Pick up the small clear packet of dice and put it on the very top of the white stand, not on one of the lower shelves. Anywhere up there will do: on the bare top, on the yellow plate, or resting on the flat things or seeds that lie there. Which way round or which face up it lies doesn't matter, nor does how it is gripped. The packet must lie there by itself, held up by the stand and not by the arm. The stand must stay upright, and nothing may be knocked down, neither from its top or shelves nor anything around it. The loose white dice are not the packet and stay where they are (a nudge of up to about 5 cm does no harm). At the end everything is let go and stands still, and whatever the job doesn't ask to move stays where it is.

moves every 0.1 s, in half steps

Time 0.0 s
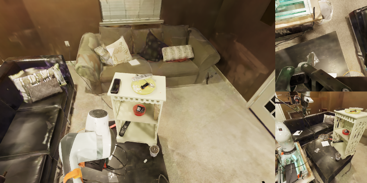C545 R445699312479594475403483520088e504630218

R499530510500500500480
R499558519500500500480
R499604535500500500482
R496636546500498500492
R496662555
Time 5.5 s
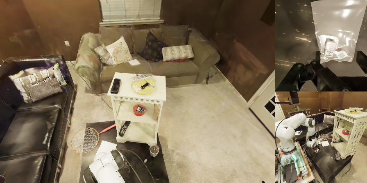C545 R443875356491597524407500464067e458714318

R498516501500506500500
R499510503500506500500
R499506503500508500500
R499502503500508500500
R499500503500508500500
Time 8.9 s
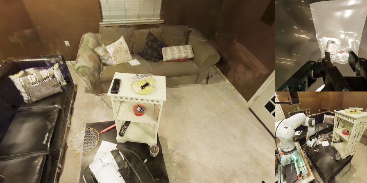C545 R441871357490596525406499467037e458710318

R505312493
R509290488
R516282484
R523280483497498495490
R527282492497498495490
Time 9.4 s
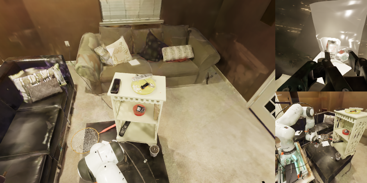C545 R440839361489596526406498467037e461681315

R532284501497498495490
R536288512497498495490
R536292519
R540298531
R539302538
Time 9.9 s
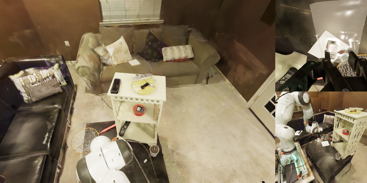C545 R443805368491597524406500467037e472651303

R540310549500500500490
R541316557503502501490
R539322563503506501490
R534328566505508502490
R529328569505510502490
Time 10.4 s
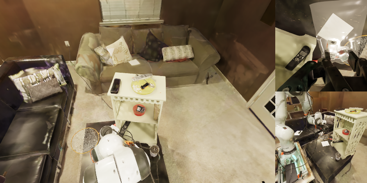C545 R451773382492596526404500471037e486635288

R529328569508510502490
R526326563508512502490
R526324559509514504490
R524322548509516504490
R523320542509520504490
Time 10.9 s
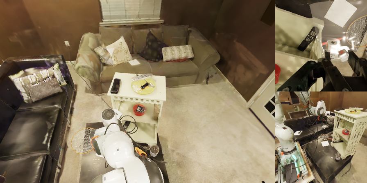C545 R457742395493595532403500478037e495628276

R520318532509520504490
R518316524510522506490
R516314516510522506490
R516316509510522506490
R518318515510520506490
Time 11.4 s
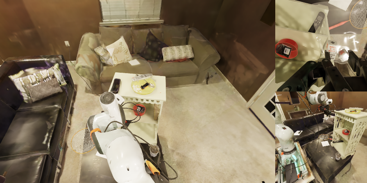C545 R462708400495592538401499489037e501625265

R519320526510520506490
R522336556509520504490
R524352585509518504490
R527388624506518503490
R528422658506516503490
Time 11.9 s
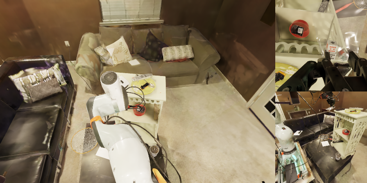C545 R471677409499589545400499500037e501625265

R523464686505514504490
R516494703503512505490
R510514700501504506490
R503520692
R496516667
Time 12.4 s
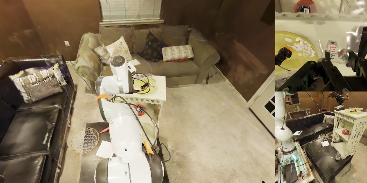C545 R480677439502589546400498508037e495634290

R490510644502496504490
R482502613502494504490
R475498587503494505490
R469494560503492505490
R467494539503492505490
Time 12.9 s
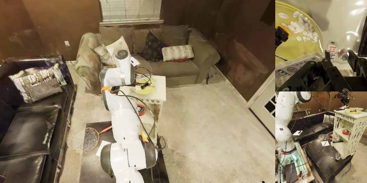C545 R483679454503589545400499509037e493648307

R464492526503492505490
R464494518503494505490
R466496512504494507490
R467498511502494508490
R471500509501494506490
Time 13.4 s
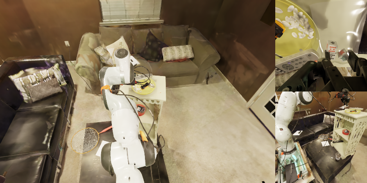C545 R481678456501589546400497508037e493650310

R480500509
R489502504
R496502500
hold
R503498496
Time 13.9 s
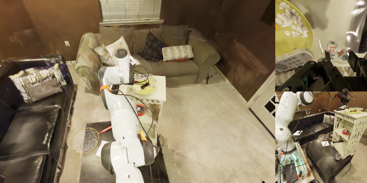C545 R479678457499589546400496506037e492652311

R503498496
R503498496
R503500496
R503500496
R503500496
R503500496
R503500496
R503500496
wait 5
R502518499497500499490
R503534501495500498490
R504542503493500499490
R503534505
